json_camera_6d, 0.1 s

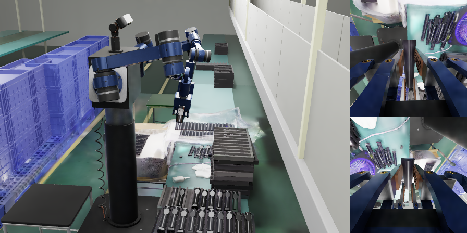R 25 15 1937, -9 63 77, -98 -19 4, 20. L 34 -15 2012, -16 92 35, 98 19 -5, 20. Camera 928, 0 -94 -34
{"right": {"position": [0.025, 0.015, 1.937], "rotation": [-0.170, 0.756, -0.633, -0.982, -0.186, 0.042], "gripper": 0.020}, "left": {"position": [0.034, -0.015, 2.012], "rotation": [0.108, -0.341, 0.934, 0.981, 0.187, -0.046], "gripper": 0.020}}

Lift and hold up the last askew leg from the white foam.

{"right": {"position": [0.025, 0.015, 1.937], "rotation": [-0.170, 0.756, -0.633, -0.982, -0.184, 0.043], "gripper": 0.000}, "left": {"position": [0.034, -0.015, 2.012], "rotation": [0.108, -0.340, 0.934, 0.981, 0.186, -0.046], "gripper": 0.000}}
